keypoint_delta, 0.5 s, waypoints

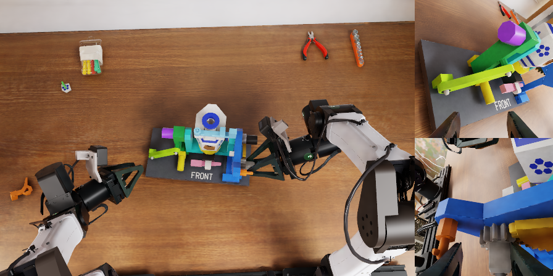R 110 765 230, -90 38 -20, 5 56 83, 38. L -169 804 234, 72 33 62, 63 -68 -37, 38. Camera 906, 1 93 36, 100 -1 0

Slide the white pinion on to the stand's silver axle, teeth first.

R522497504501510500506511510 L500500500503497498497503502
